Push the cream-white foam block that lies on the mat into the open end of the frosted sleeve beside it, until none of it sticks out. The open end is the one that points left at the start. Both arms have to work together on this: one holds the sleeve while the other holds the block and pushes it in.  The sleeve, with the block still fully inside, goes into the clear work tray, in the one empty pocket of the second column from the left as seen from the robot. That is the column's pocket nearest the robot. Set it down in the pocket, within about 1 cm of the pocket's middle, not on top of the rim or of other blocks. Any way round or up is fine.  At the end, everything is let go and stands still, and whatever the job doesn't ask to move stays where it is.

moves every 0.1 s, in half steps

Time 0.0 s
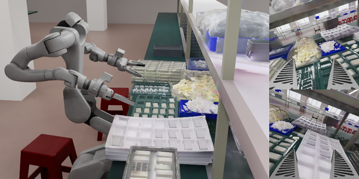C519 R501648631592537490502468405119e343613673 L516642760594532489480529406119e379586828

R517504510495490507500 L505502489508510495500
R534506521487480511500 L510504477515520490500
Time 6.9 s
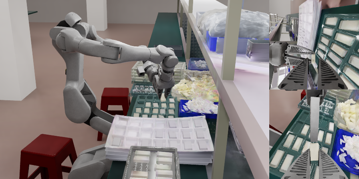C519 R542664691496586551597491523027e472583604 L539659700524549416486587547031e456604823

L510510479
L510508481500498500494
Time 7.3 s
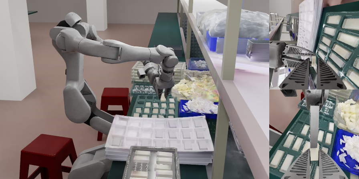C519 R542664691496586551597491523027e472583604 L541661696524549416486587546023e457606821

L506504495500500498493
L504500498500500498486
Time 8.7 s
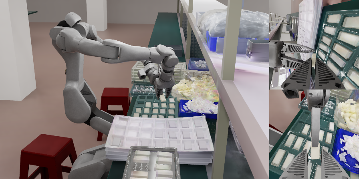C519 R542662689495586551597491524046e472582603 L541661695524548416486588546012e458607820

R547492433487512495508
R586512417477524492507e515474512
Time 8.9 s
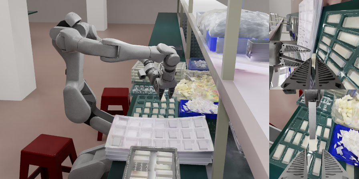C519 R547663681499589546598491519050e472581603 L541661695524548416486588546012e458607820

R606524421469532489506
R617522430464534486500
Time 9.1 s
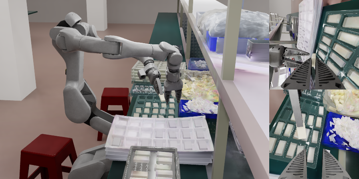C519 R558665673508593535599489508053e475578607 L541661695524548416486588546012e458607820

R618524440460538486500
R619524444458540486500
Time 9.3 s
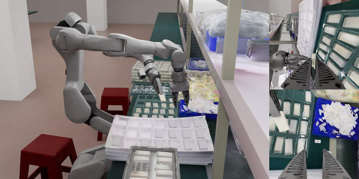C519 R571668666516597520599484495054e480577615 L541661695524548416486588546012e458607820

R610522452462536486500
R598524460465532488500
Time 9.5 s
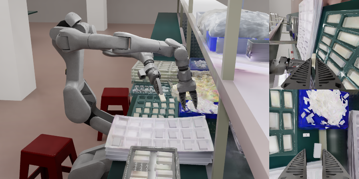C519 R582669660523597504596478485054e485578626 L541661695524548416486588546012e458607820

R560542476477522492500
R528554495490510497500
